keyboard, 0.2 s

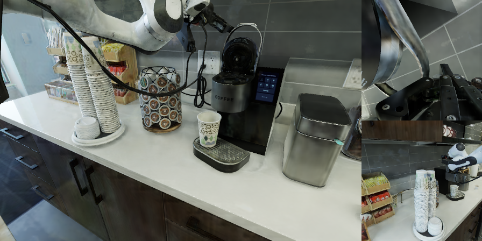R 174 31 733, 82 38 44, -30 -38 88, 0. Camera 460, -1 47 88, 100 2 0

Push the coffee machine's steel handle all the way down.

-
